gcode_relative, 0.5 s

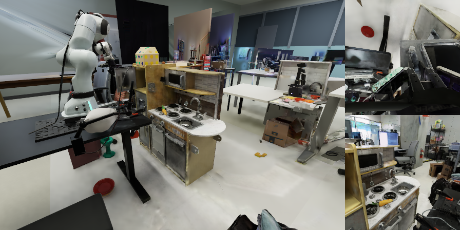R 366 488 339, 15 -40 -90, 95 30 3, 20. Camera -111 -1161 590, 53 76 -38, 82 -58 0

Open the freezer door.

G91 G1 X0.2 Y-0.3 Z-0.1 A0.2 B0.0 C-0.2 S0.0
